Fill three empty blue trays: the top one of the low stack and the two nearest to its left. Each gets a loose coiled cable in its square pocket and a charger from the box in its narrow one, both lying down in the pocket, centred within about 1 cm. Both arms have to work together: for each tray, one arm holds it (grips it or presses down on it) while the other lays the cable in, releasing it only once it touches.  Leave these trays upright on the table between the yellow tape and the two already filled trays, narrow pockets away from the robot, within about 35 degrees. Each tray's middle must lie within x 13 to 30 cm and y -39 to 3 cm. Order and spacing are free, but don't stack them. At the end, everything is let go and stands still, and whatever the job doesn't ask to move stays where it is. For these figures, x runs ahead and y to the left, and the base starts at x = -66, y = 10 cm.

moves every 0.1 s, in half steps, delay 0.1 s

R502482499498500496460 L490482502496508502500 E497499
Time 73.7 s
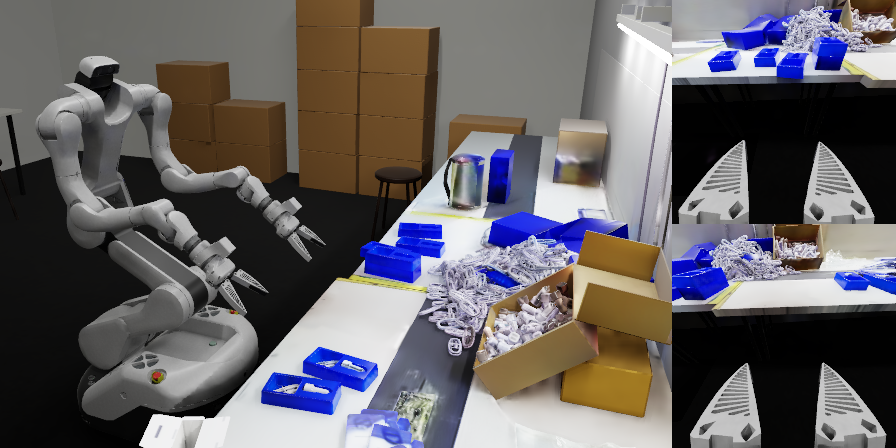C520 R440718660574562474463504407119e305663723 L481722768572564474464503407119e348663831 E500527

R503462497496502495460 L480464504493514505500
R503440497494502492470 L467444514489522509500
R500428500494502490500 L458430513485530511500
R506422498494504490500 L451424518491530510500
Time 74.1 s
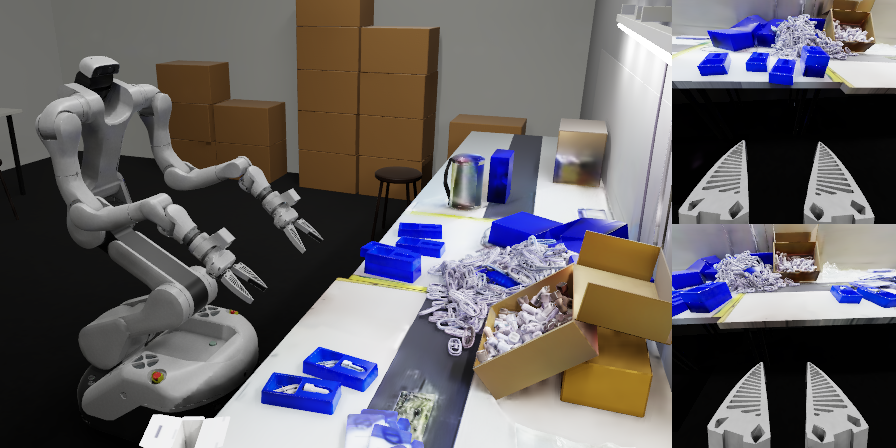C520 R442704659578555470462503408070e305663724 L474709768562565456448491415119e351660842 E500527

R512424497495506493500 L446428516496526510500
R527428493497506497500 L441434509501522513481
R545422488497506499500 L440436507505520513481
R560426484499508503500 L435440501512516513491
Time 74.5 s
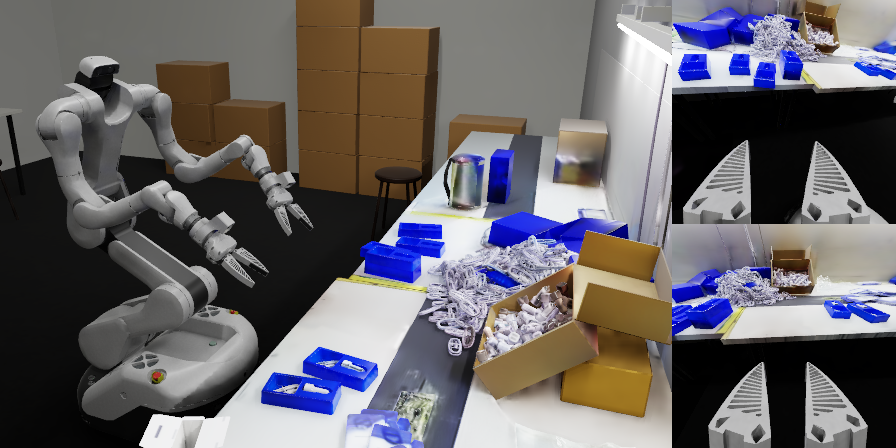C520 R445693658577554466459502409070e311661725 L463699767549568446438484423098e356654853 E500527

R567436483502508506500 L433444515521512513500e584364619
R576448484504508509500 L412446512531510518500e599354593
R579456481505510511500 L395446517539508521500e611340571
R567462483505508511500 L379446522549504523500e628302560
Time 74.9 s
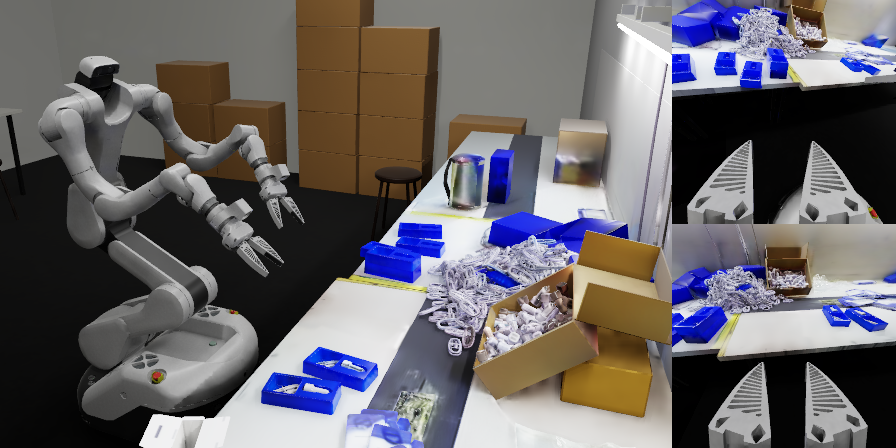C520 R458687655571561463453501412070e328652724 L456693764544573447434485426098e366641863 E500527

R556466488506504508500 L369444528556502527500e650218555
R530476490 L376448545558498526500e650182540
R515482494 L394460583561486527500e636164520
R502492495e498502490 L439478625555474523500e589222517
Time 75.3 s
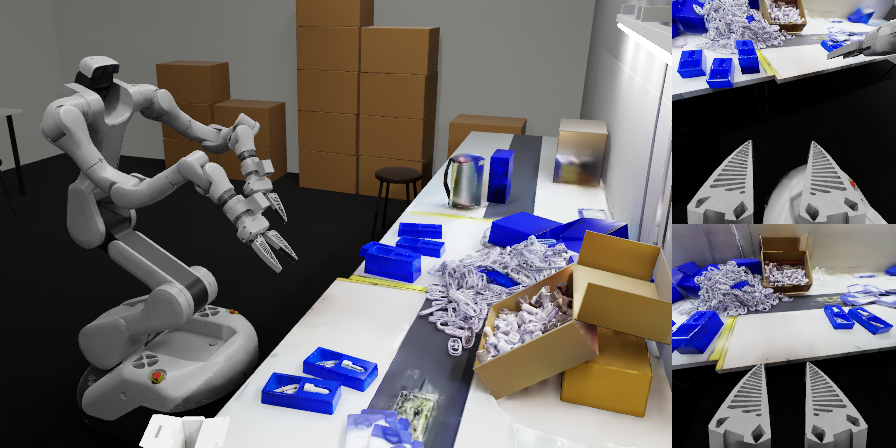C520 R465683654568564464452502412070e339643722 L438686749533581451424492436098e381619866 E500527

R500494496e498504490 L478488647544466518500e545290520
R502492495 L509484637531464511500e514356524
R504492498 L531470587515474500500e498420520
R501494497 L531470524502490495500
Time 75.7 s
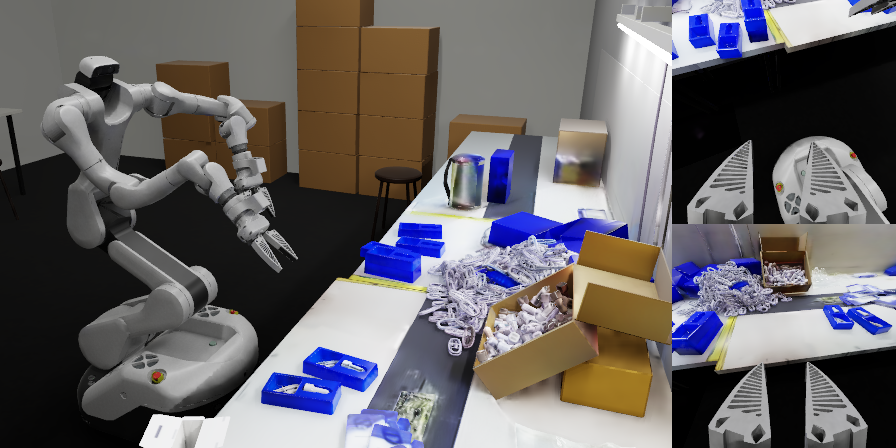C520 R465683653568564464451502413070e339643721 L435686767531591473435500424098e390594867 E500527

L511486500
hold
hold
hold
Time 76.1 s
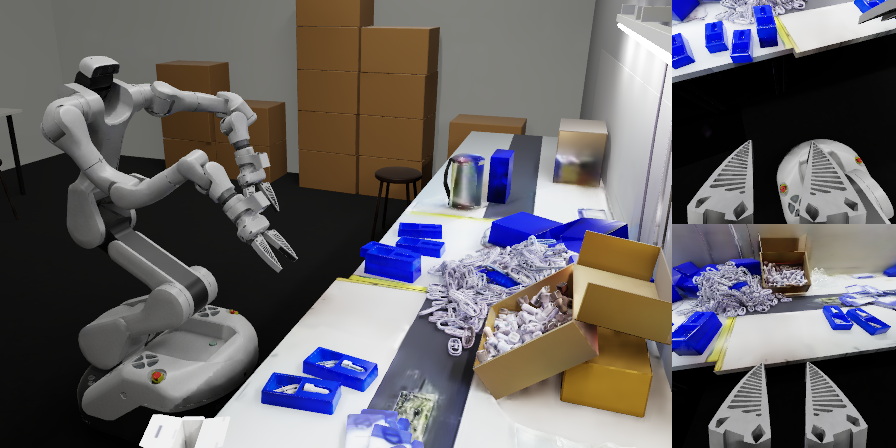C520 R465682653567564463451502413070e339643721 L435685767532591473435500424098e389592868 E500527

hold
B504498500
B509496502
B514495503
B517493503
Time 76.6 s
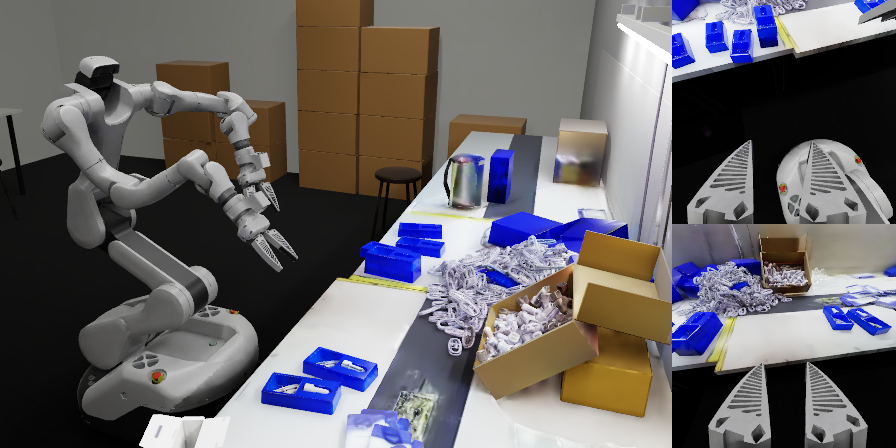C520 R465682653567564464451502413070e340643720 L436685767532591473435500424098e390592867 E500527

B520492503
B520491503
B521491504
B521491504
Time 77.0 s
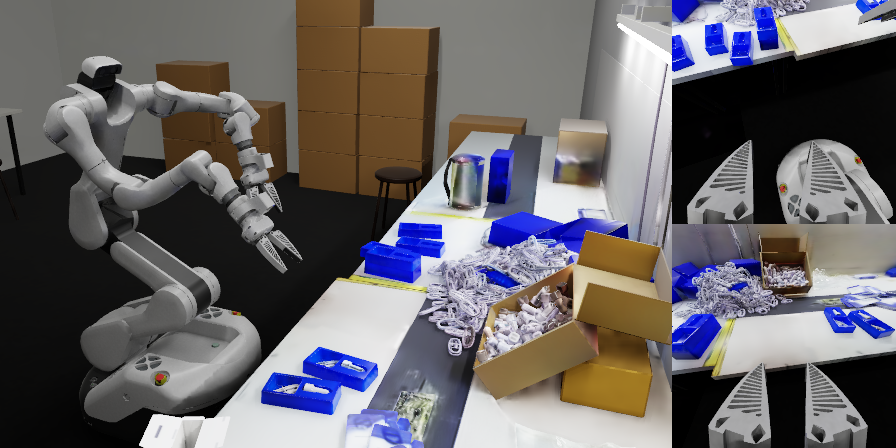C520 R469682650568564464452502412070e343643717 L439685764532591473435500424098e393592865 E500527

B521491504
B521491504
B521491503
B520491504
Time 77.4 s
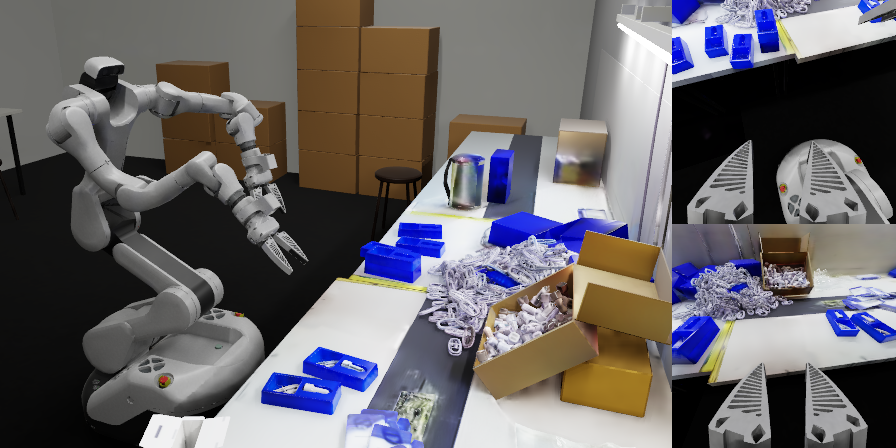C520 R474682648568564464452502412070e347643714 L443685761532591473436500423098e395592862 E500527

B520491504
B520491504
B520490504
B521490504
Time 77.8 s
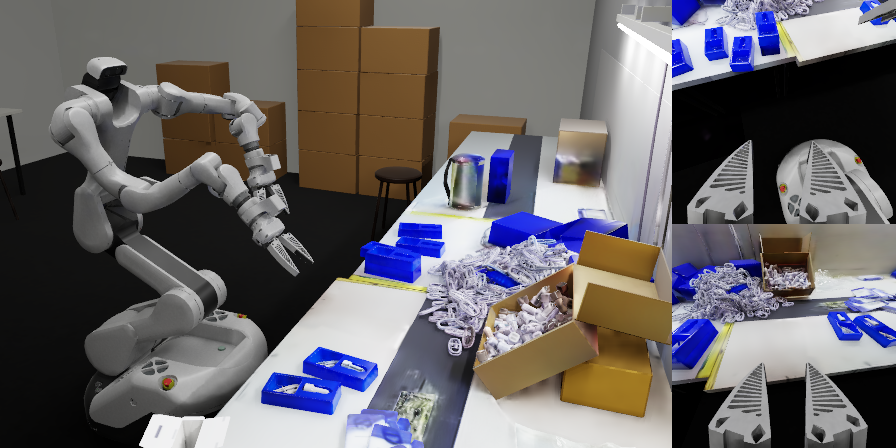C520 R478682645568564465453502412070e351643710 L447685759532591473437500423098e398592859 E500527

B521490504
B521491503
B521491503
B521491504
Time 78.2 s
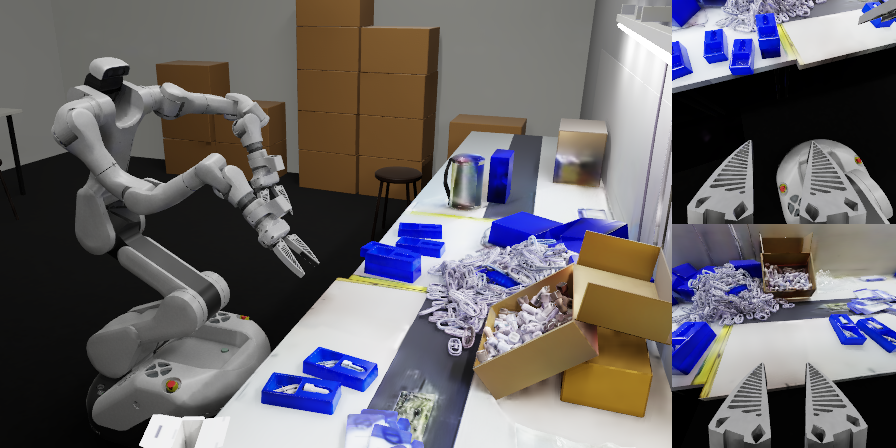C520 R482682643568564465454502411070e355643707 L450685756533591473437500422098e401592856 E500527

B521491504
B521491504
B520491504
B520490504
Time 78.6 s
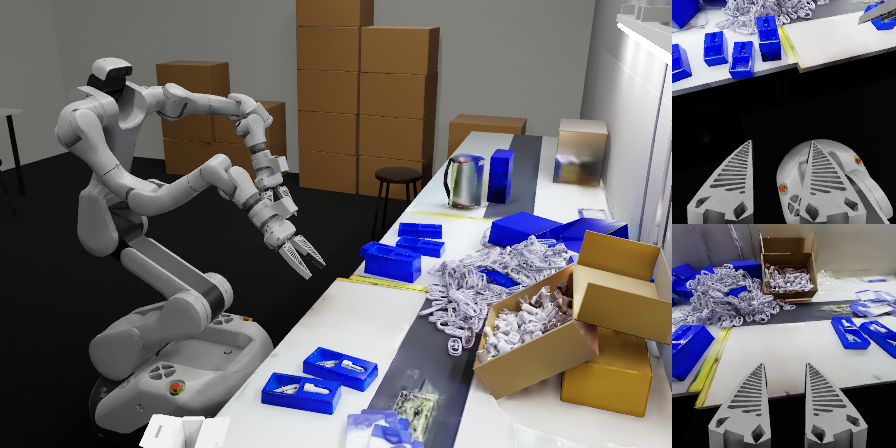C520 R487682641569564466454502411070e359643704 L453685754533591474438500422098e404592853 E500527

B520490504
B520490503
B521491503
B521491504
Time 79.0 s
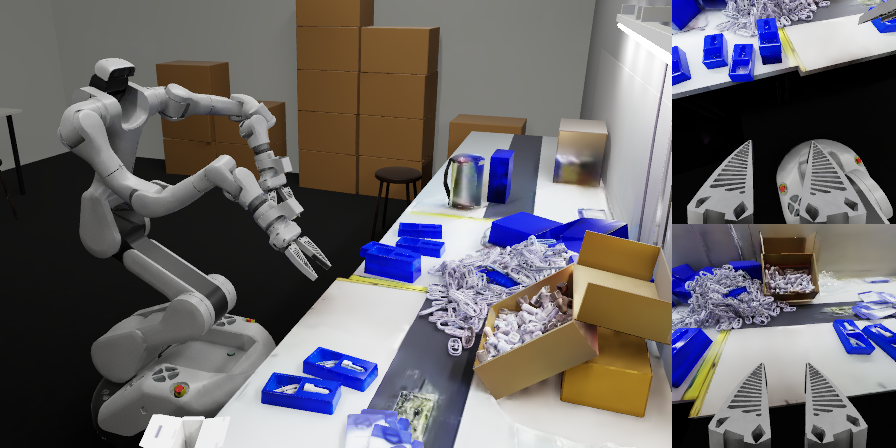C520 R491682638569564466455502411070e363643701 L457685751533591474438500421098e406592850 E500527

B521491504
B521491504
B521491504
B521491504
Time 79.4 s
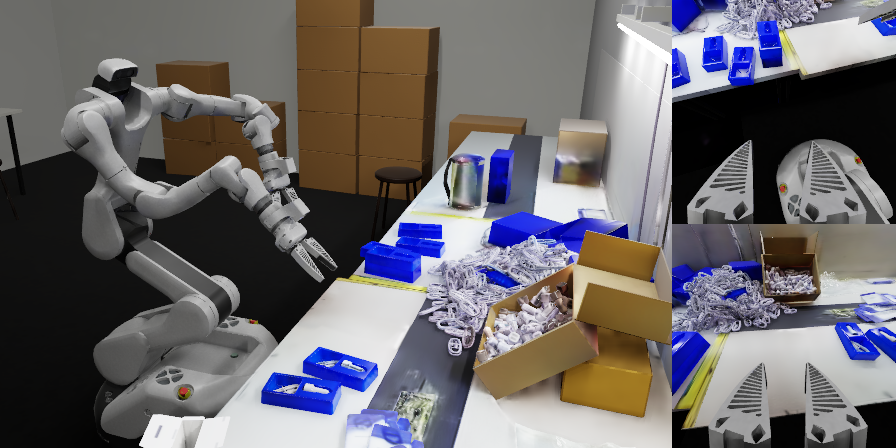C520 R496682636569564467456502410070e367643697 L461685748533591474439500421098e410592847 E500527

B521491504
B520490504
B520490503
B520490503
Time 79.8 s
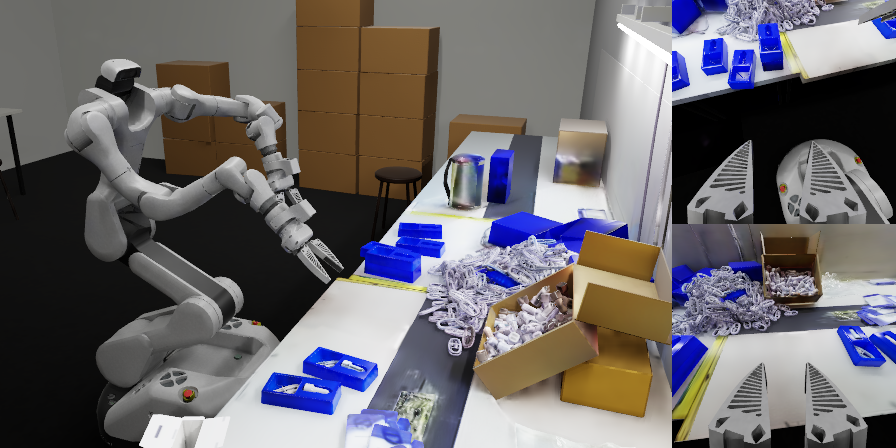C520 R500682634569564467456502410070e371643694 L464685746533591474440500420098e412592844 E500527

B520491504
B521491504
B521491504
B521491504
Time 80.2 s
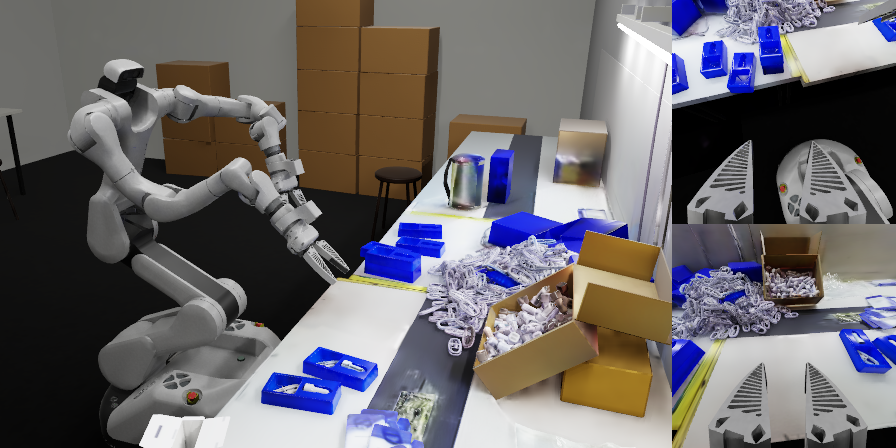C520 R504682632570564468457502410070e374643691 L468685744533591475440500420098e415592841 E500527

B521490504
B521490504
B520490504
B520491504
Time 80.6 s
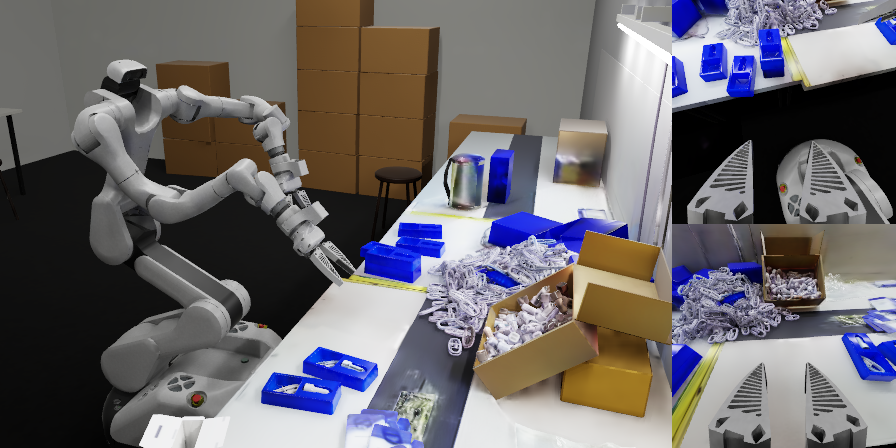C520 R509682630570564469458502409070e378643688 L471685741534591475441500419098e418592839 E500527

B520491503
B520491503
B521491504
B521491504
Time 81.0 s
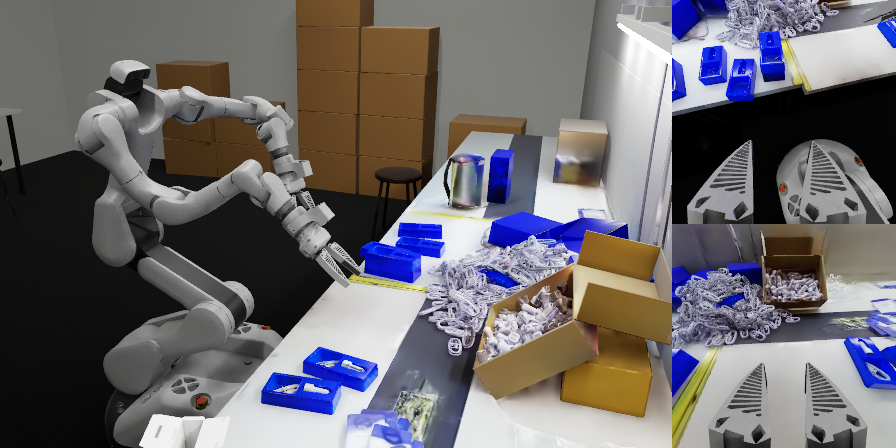C520 R513682627570564469458502409070e382643685 L475685739534591475441500419098e421592836 E500527

B521491504
B521490504
B521490504
B520490504
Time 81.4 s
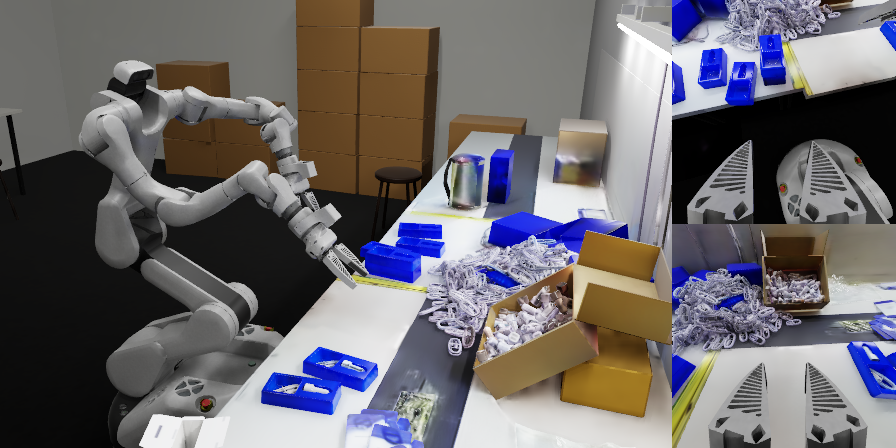C520 R518682625570564470459502409070e387643682 L479685736534591475442500419098e424592833 E500527

B520490503
B520491503
B520491504
B521491504
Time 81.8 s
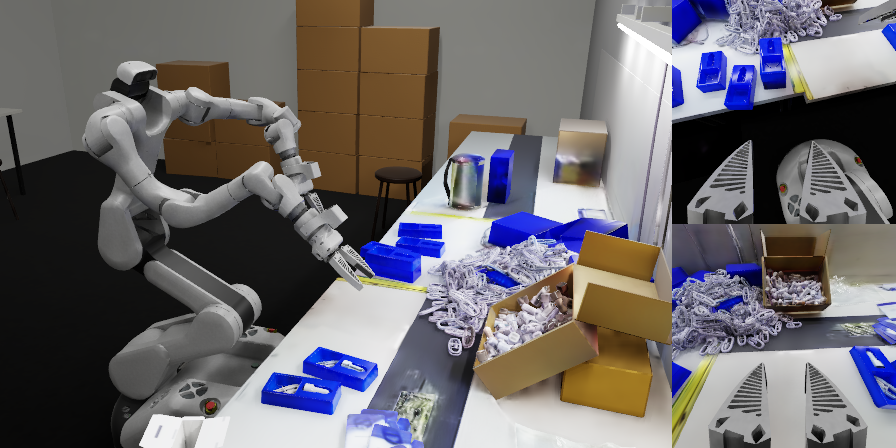C520 R522682623571564470460502409070e390643679 L482685734534591476442500418098e427592830 E500527

B521491504
B521491504
B521491504
B520490504
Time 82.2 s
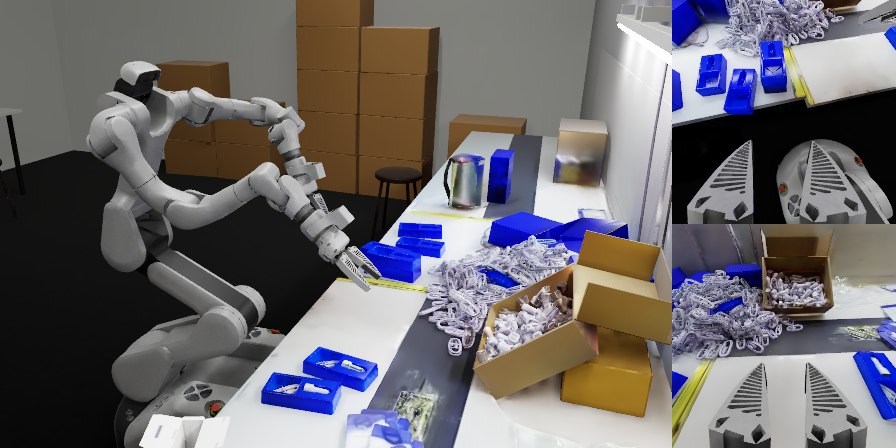C520 R527682621571564471460502408070e395643675 L486685731534591476443500418098e430592827 E500527

B520490504
B520490504
B521491503
B521491503
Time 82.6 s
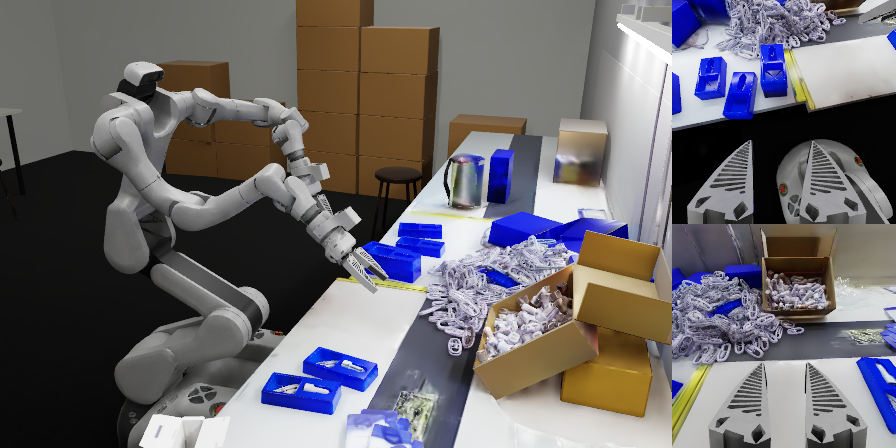C520 R531682619571564471461502408070e399643673 L489685729535591476444500417098e433592825 E500527

B521491504
B521491504
B520490504
B520490504
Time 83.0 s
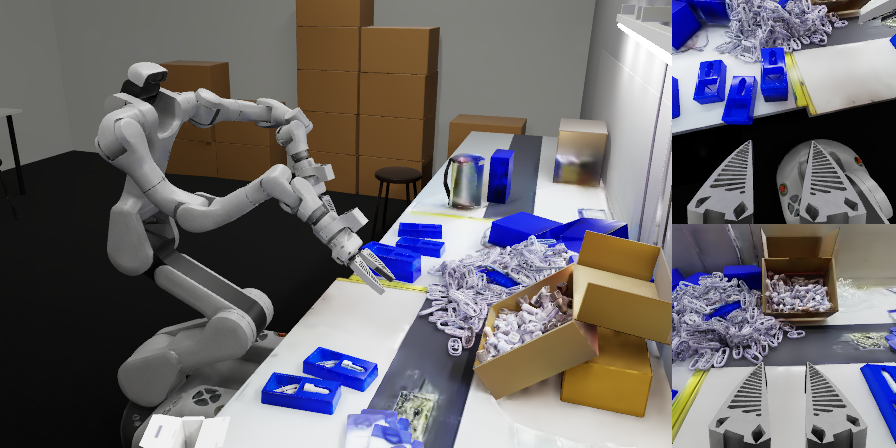C520 R535682617571564472462502408070e403643670 L493685727535591476444500417098e436592822 E500527

B520490504
B520491504
B521491504
B521491503
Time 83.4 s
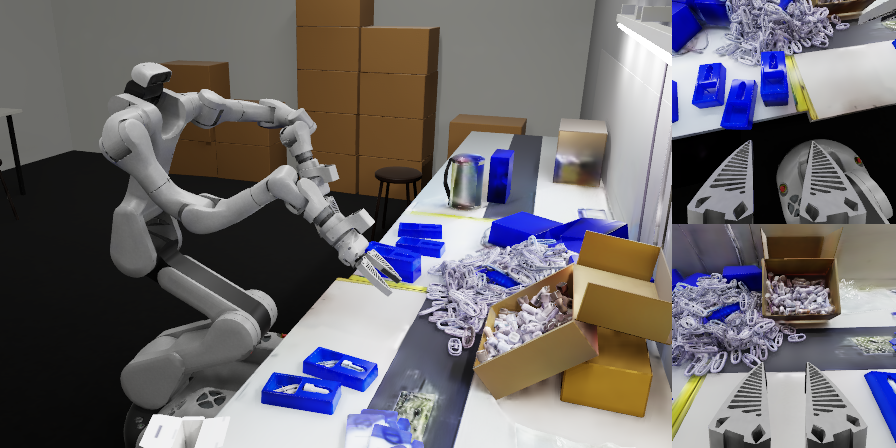C520 R540682615571564472462502407070e407643667 L497685725535591477445500417098e439592819 E500527

B521491503
B521490504
B520490504
B520490504
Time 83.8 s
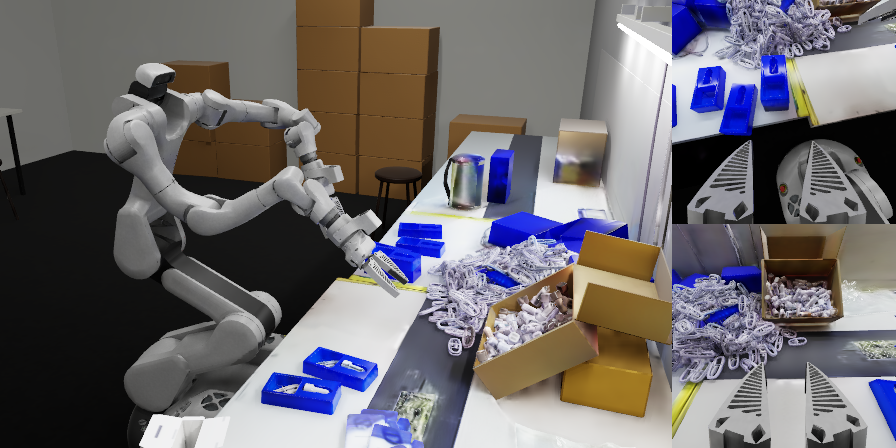C520 R544682613572564473463502407070e411643664 L501685723535591477446500416098e442592817 E500527

B520490504
B520491504
B521491504
B521491504
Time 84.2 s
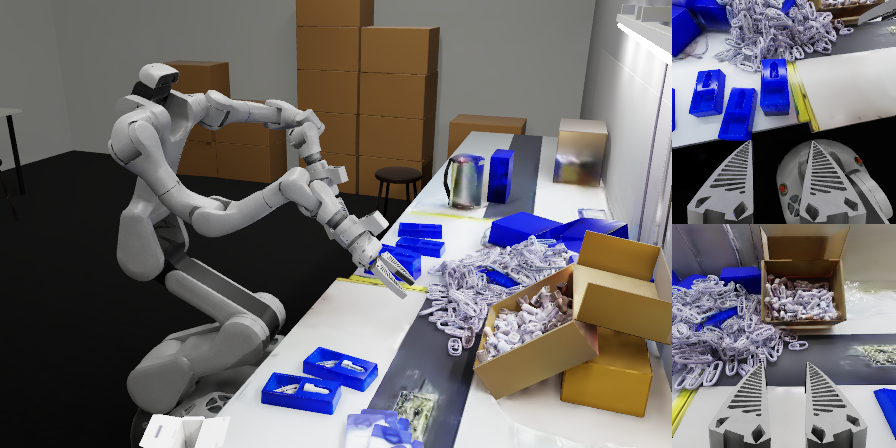C520 R550682611572564473464502407070e416643661 L505685720535591477446500416098e445592814 E500527

B521491504
B521490504
B520490503
B520490503
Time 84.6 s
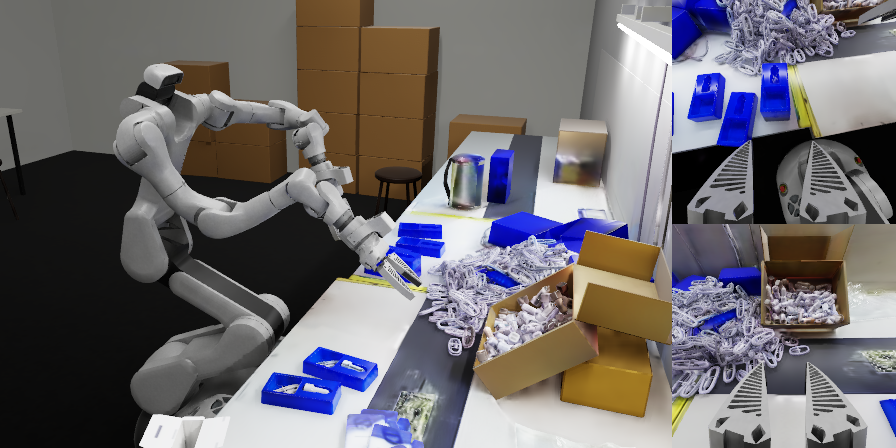C520 R554682610572564474464502407070e420643659 L508685718535591477447500415098e448592812 E500527

B520491504
B520491504
B520491504
B520491504
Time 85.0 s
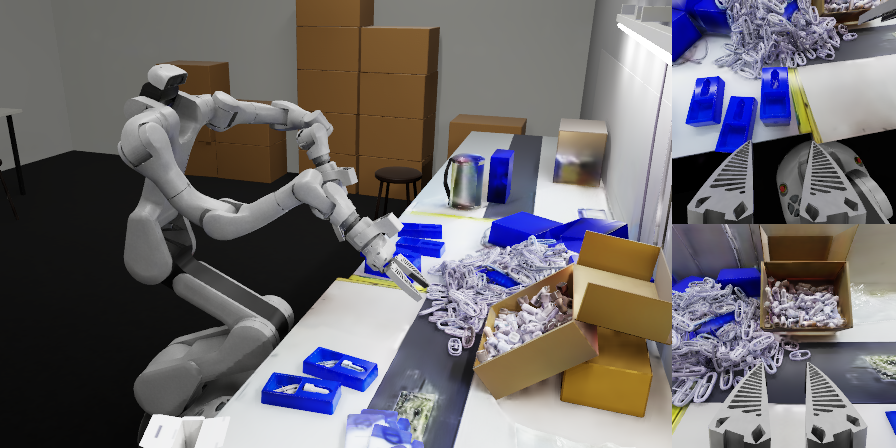C520 R559682608572564474465502406070e424643655 L512685716536591478448500415098e451592809 E500527

B521490504
B521490504
B521490503
B521490504
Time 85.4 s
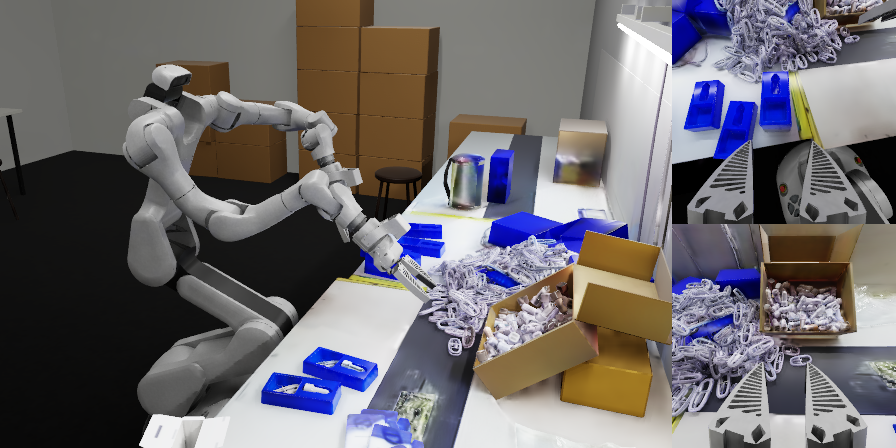C520 R563682606572564475466502406070e428643653 L516685714536591478448500415098e454592806 E500527

B520491504
B520491504
B520491504
B520491504
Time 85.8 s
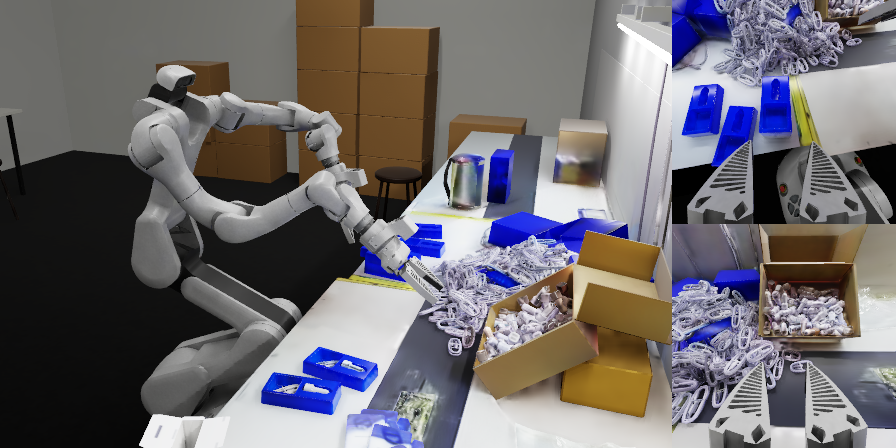C520 R568682604573564475467502406070e433643650 L520685712536591478449500414098e458592804 E500527

B520490503
B520490504
B520490504
B521490504
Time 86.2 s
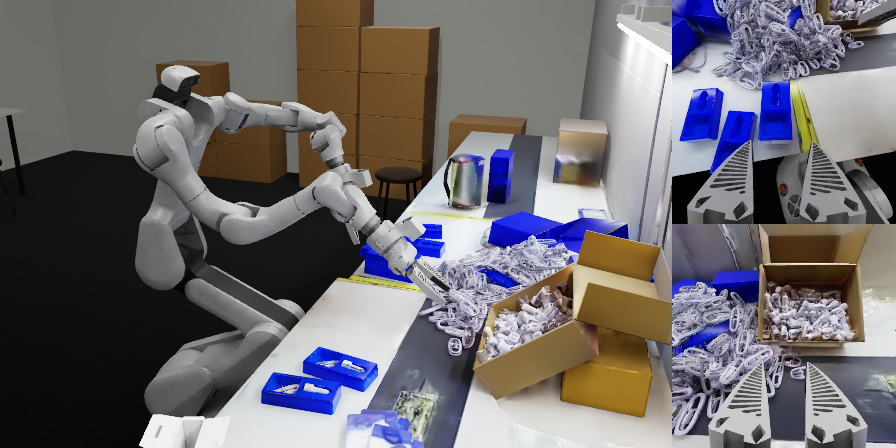C520 R572682603573564476467502406070e436643648 L523685710536591479449500414098e460592801 E500527

B521491504
B521491504
B521491503
B520491503
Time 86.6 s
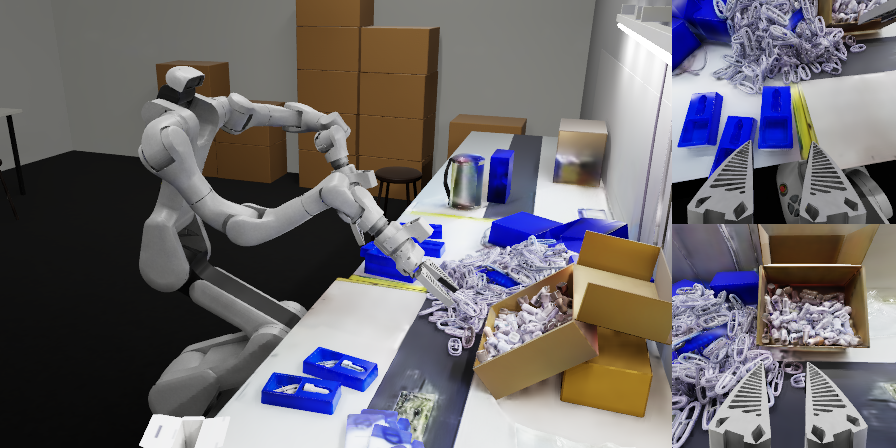C520 R577682601573564476468502405070e441643645 L528685708536591479450500413098e464592799 E500527

B520490504
B520490504
B520490504
B520490504
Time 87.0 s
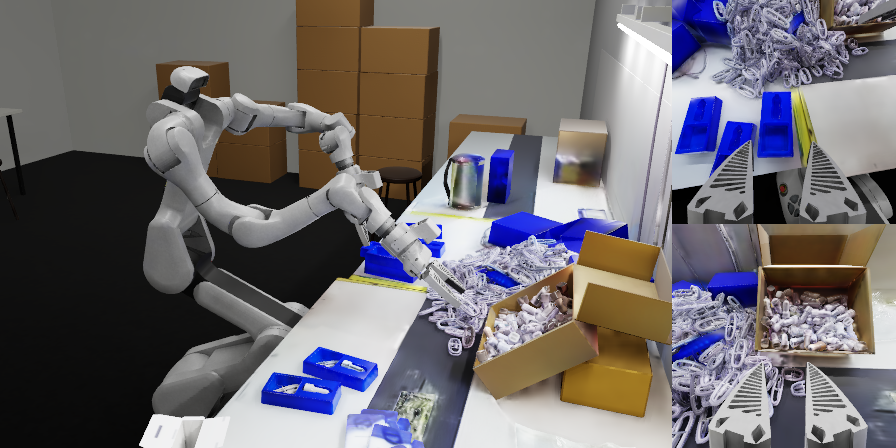C520 R581682599573564477469502405070e445643642 L531685706536591479451500413098e467592796 E500527

B520491504
B520491504
B520491504
B521491503
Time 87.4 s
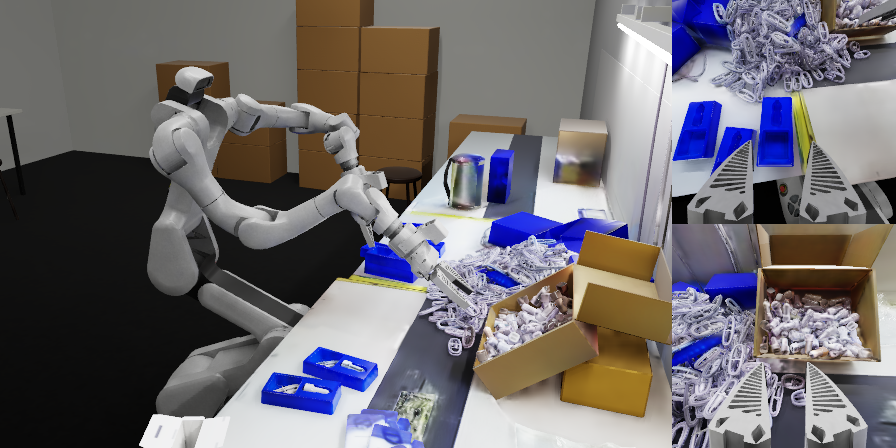C520 R586682598573564478469502405070e450643639 L535685704537591479451500413098e470592794 E500527

B521490503
B516492502
B511494502
B507496501
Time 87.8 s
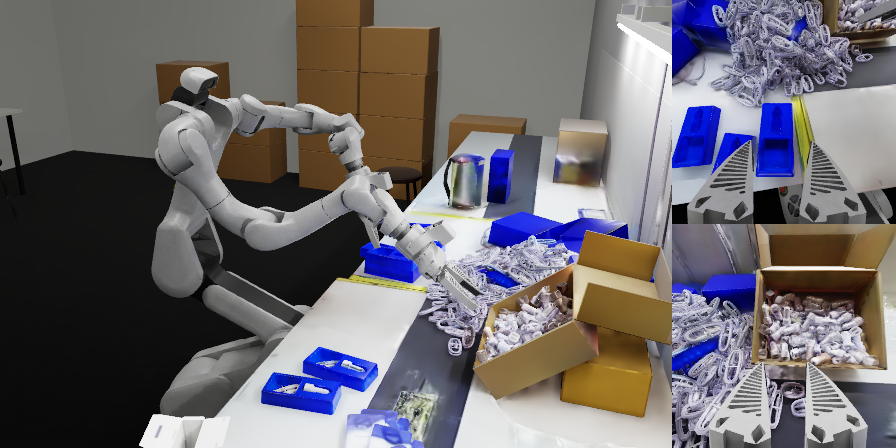C520 R590682596573564478470502405070e453643638 L539685702537591480452500412098e473592792 E500527

hold
hold
hold
hold
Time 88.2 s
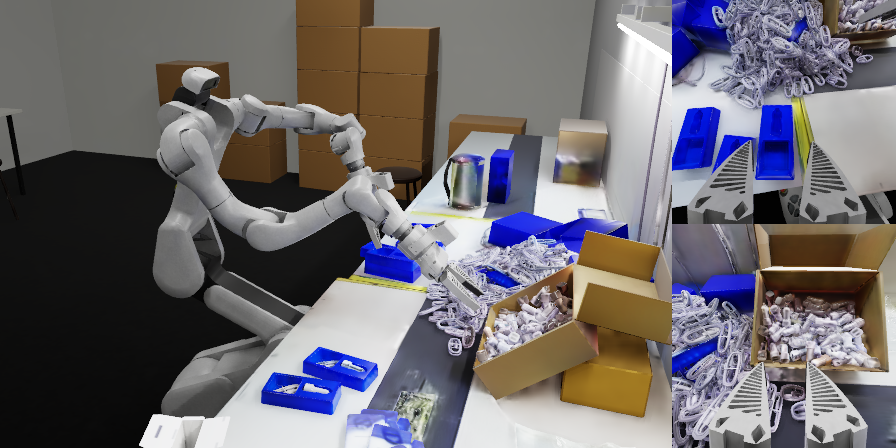C520 R591682596573564478470502405070e454642637 L539685702537591480452500412098e474592791 E500527

hold
R515506495500500498495 L514514497
R533512492498500498495 L528526497
R546514487500498500490 L537538493
R552512486500498500490 L537546493
R555508481500498498490 L523544494e523504479
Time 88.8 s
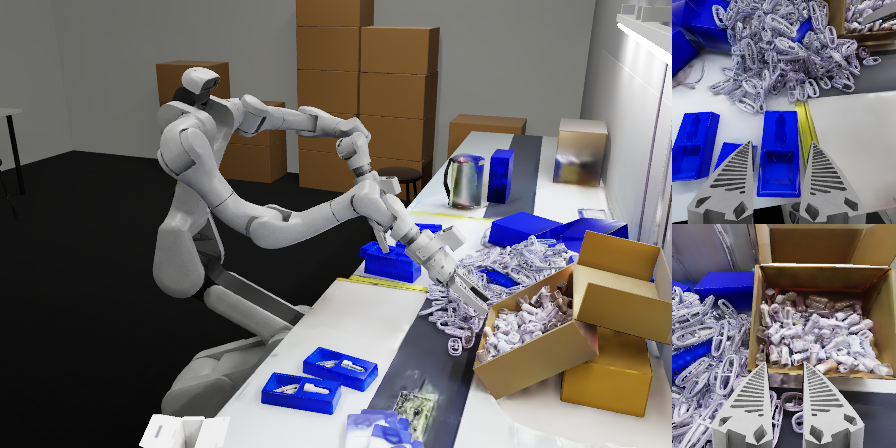C520 R598686594573564478471501404055e458639634 L547690701538590479452500412098e476594789 E500527

R556510483500498498490 L509542496e516498487
R554510482500498498490 L519520494
R554508486502498498490e537452471 L513520495
R548510487502498498490 L501516496500500500495
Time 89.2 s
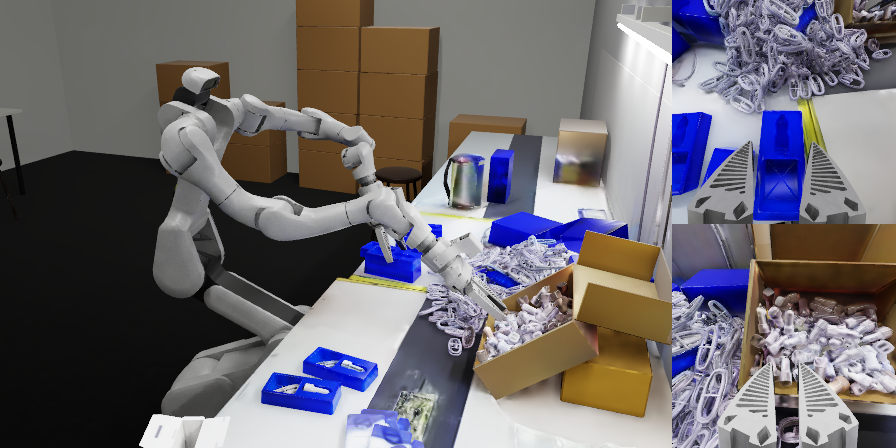C520 R609691591574564480473501404036e466630630 L548697700537591480452500412098e479595787 E500527

R541510480498500498490 L498510498500500500495
R525510491500500498490 L500504500500500500490
R512506498500500498494 L500504500500500500490e506486497
R504510499 L500502500500500500490e506484497
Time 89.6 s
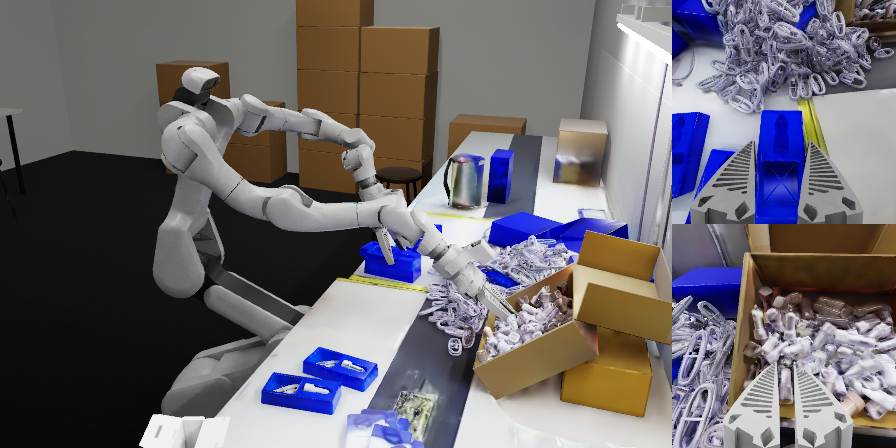C520 R613693590574564479472501404023e469625628 L548698700537591480452500412087e479595786 E500527

R502514500 L504494499500500500490
R502514500 L500480492500500500495
R502512502 L497462484500500500495
R502506502 L486468448500500500495
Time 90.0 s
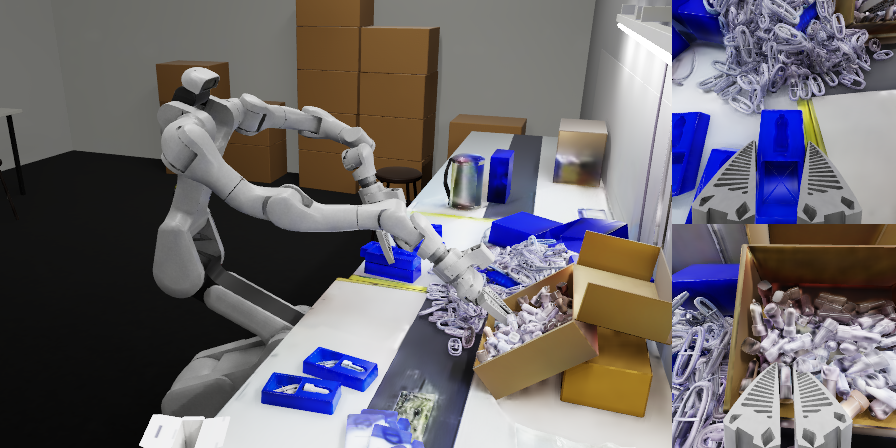C520 R613695590574563479472501404023e469625628 L548695699537591480453499412086e481593784 E500527

L479480410500500500505
R500502502500498500495 L472492385e561476427
R500502502500498500495 L472494377e568438410
R500502498500500500490 L496468374499500492500
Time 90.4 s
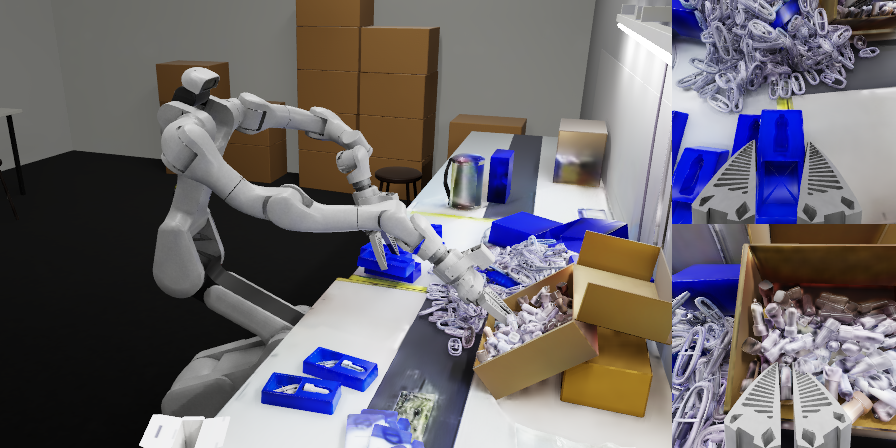C520 R613695590575563480473501404018e469624628 L540697682534592481453499412087e489590773 E500527

R500502498500500500492 L500464372497500493500
R500502500500500500492 L489478376
R498502500500500500495 L485484379499498496500e534438369
R494484501500500500495 L481488379e523442363
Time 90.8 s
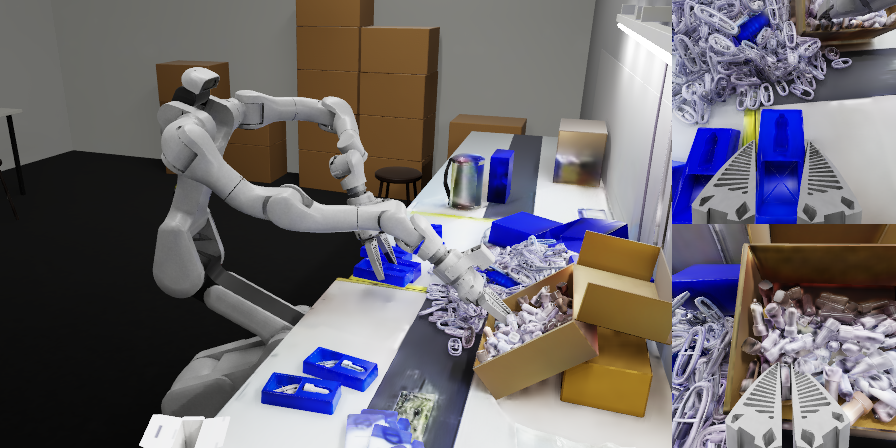C520 R614694590575563480473501404016e468626627 L535694655535592481454499411087e499580749 E500527

R488468502500500502505 L487482376499500494500
R459470510500490498500 L479492380
R436472518499482494500 L472506385e490484372
R396492512499474494500 L467516390502498498500e479490370
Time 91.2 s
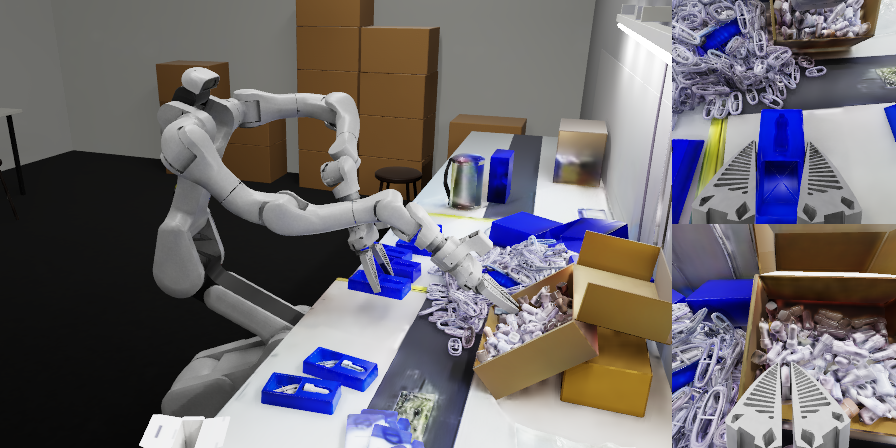C520 R610683592579559484479501402016e462634625 L531694635536591481455499411087e499576727 E500527

R377500505499472494500 L470514386
R367518474498482500500 L463528391
R369528456500492508500e407562438 L456540398
R375528442500500510500 L456544407e447524392
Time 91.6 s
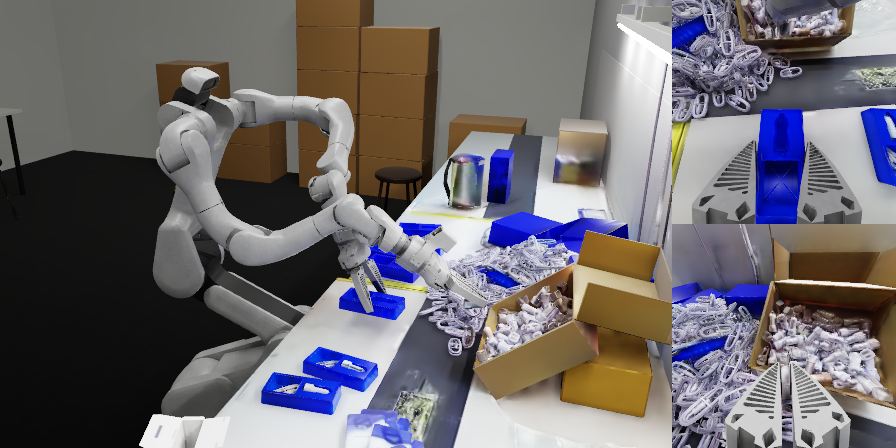C520 R587681589582558495493501400016e444651616 L525698613538591481455499410086e493578705 E500527

R378526438500502510500 L457542411e437522394
R377528444502502510500 L476534435
R378526446500502512500 L485532462500500498500
R378526448500500512500 L494528491
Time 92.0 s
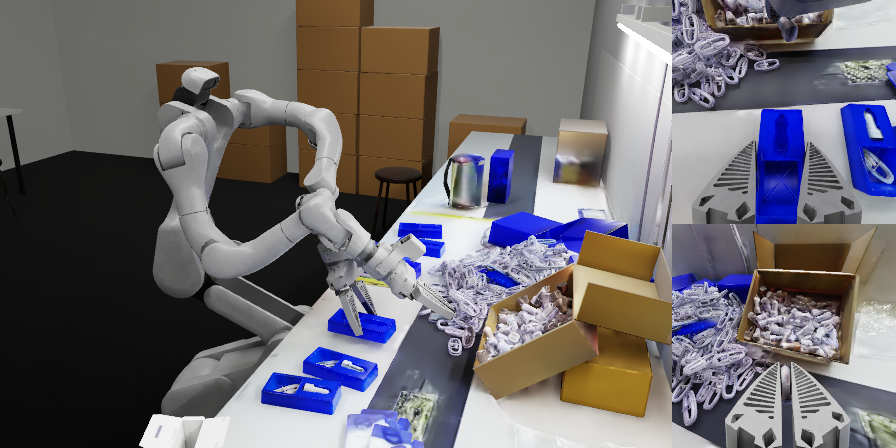C520 R565683576578562493490501400016e430657605 L519705600537591481456499410086e485583691 E500527

R380524447502500510500 L500518498
R377526432498504511500 L507508503502500500514e490494490
R376526436498502513500 L507504503502500498510e490488490
R384526445498502513500e405484439 L510496500502500498506
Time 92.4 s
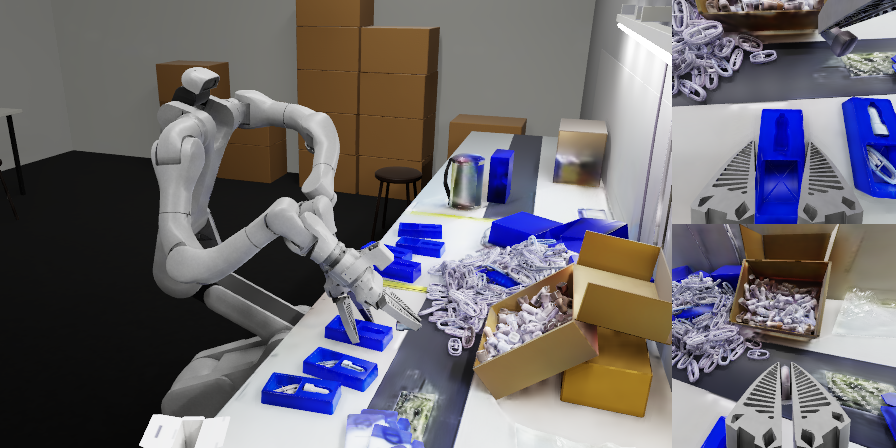C520 R543684565575565494490502401016e413657592 L518708600537591482456500410096e483584689 E500527

R393526449498502511500 L510496500
R420522466498500509500 L509478502
R442520483500498508500 L505460503
R469512496e463482475 L526444521500498498500
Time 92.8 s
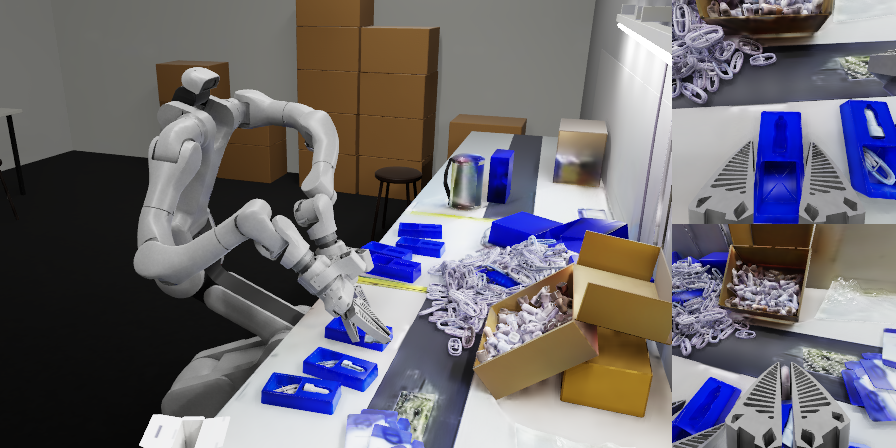C520 R528686557572569492489501401016e400654584 L518703599537591481456499410096e484581690 E500527

R482510503e471482477 L548438540501494496500
R489510518500506500500 L581458564501486494500
R487510541499510496500 L600480575499482494500
R486510586501516494500e488552586 L608496585499478494495
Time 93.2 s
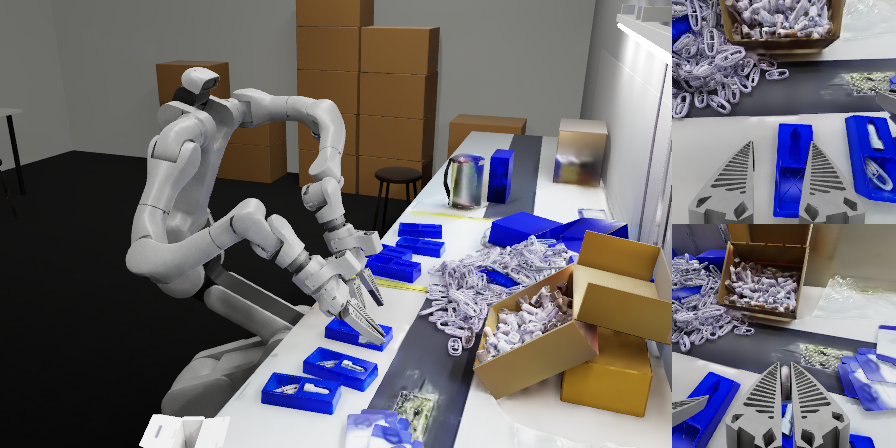C520 R526686560573567487483499401016e397657591 L531697611540590484464500407095e489576697 E500527

R481512616500520492500e482556617 L607498583499478494495
R478512632500524490500 L605502584499478494490
R478512643504526487500 L607502583499476494490e514494530
R481522624504528491500 L607504583499476494490e511496524
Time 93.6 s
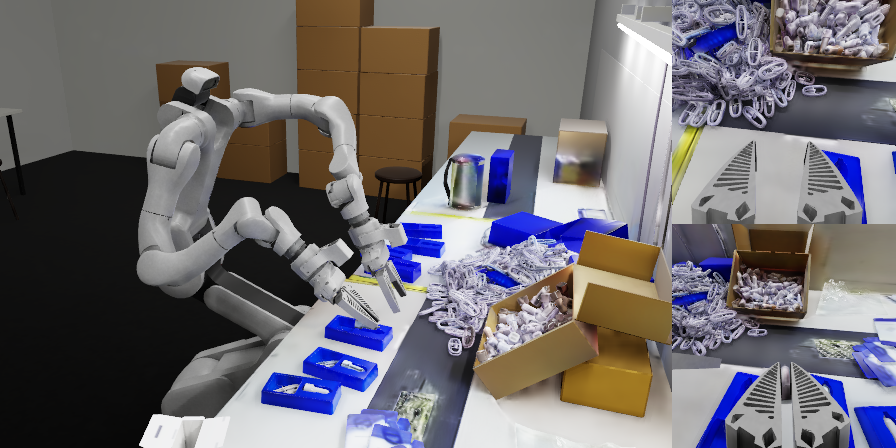C520 R524687582574562475469499405016e394664610 L548698625544589489476500403082e493576704 E500527

R482534609506526497500 L609498581499476492490
R486536574504520501500 L598500579499478494490
R489534547505514503500 L589504575499480494490
R492524520503506504500e500496555 L566506557501484496490
